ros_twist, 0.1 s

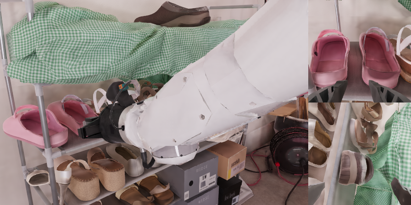R 363 -26 93, 84 49 -24, 17 19 97, 80. L 362 465 78, 95 17 -25, 18 -98 -1, 33. Camera -169 640 295, 81 -51 -29, -53 -85 1

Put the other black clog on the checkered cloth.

right_twist: {linear: {x: 0.005, y: -0.001, z: -0.017}, angular: {x: 0.00, y: 0.00, z: 0.00}}
right_gripper: {position: 0.081}
left_twist: {linear: {x: 0.000, y: 0.000, z: 0.000}, angular: {x: 0.00, y: 0.00, z: 0.00}}
left_gripper: {position: 0.032}
